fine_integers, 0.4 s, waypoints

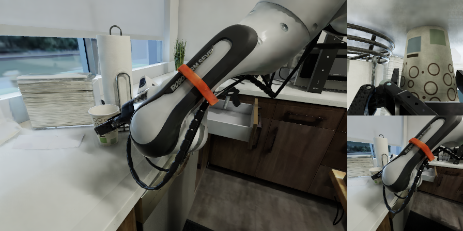R 825 153 61, 86 8 -50, -9 100 -1, 77. Camera 416 469 309, 44 -80 -40, -87 -49 3
82491,15328,6063,-1046,20968,478,7697

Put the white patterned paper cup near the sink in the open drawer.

82364,15226,6930,-1004,20927,478,7747
